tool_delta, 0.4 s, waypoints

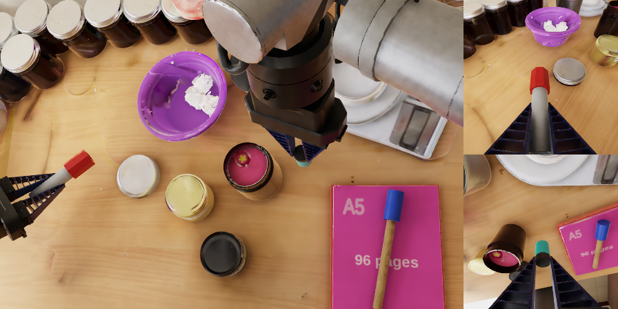R -86 619 186, -7 98 -16, 91 0 -43, 22. L -511 678 187, 66 51 55, 64 1 -77, 23. Camera 740, -27 92 28, 96 28 0

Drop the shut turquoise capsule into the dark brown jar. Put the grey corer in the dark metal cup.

R500501501500500499478 L467502509491522504477
